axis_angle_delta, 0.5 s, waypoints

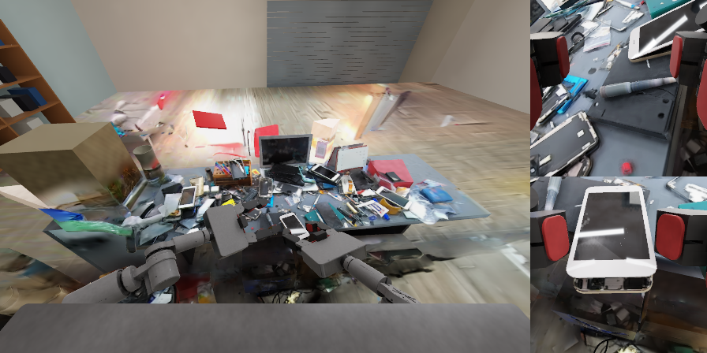R 584 -143 51, 75 31 -58, 37 -93 -2, 59. L 631 -16 83, 56 -73 -39, -81 -39 -43, 106. Base. Camera 131 1 756, 75 0 -66, 0 -100 0

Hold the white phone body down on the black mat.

right position: 1.1 0.4 2.1; rotation: -0.33 0.94 0.00 11.2; gripper: 4.8
left position: 0.0 0.0 0.0; rotation: -0.69 -0.29 0.66 0.1
